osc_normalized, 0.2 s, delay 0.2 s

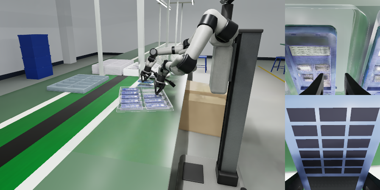R 551 -309 53, 31 -3 -95, 10 99 0, 54. L 381 -23 44, 24 7 -97, -32 95 -1, 20. Camera 130 1278 477, 25 -91 -32, -96 -26 0

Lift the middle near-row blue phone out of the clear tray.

[-0.005, 0.005, -0.006, 0.003, 0.002, 0.002, 0.70, -0.008, 0.002, -0.008, 0.018, 0.000, -0.006, 0.53]
